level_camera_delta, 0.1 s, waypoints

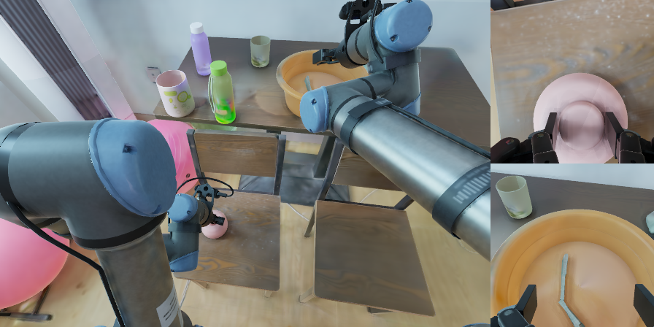R 239 384 633, -3 64 76, 100 0 4, 87. L -162 846 353, 9 95 29, 96 0 -29, 46. Camera 923, -3 81 58, 100 4 0

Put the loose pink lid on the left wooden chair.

R500501500500500500501 L500505500501499500460
